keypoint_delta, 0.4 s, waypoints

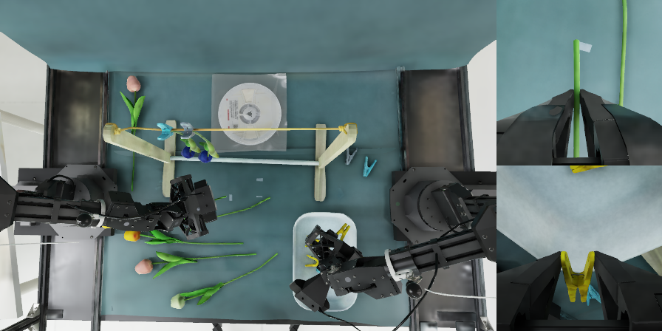R 184 864 -100, 18 96 22, -80 1 60, 22. L -134 898 -2, 48 86 16, 31 0 -95, 3. Camera 975, -3 99 10, 100 3 0

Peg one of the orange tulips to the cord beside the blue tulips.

R499495499492501502499501496 L499498497502498504505498496
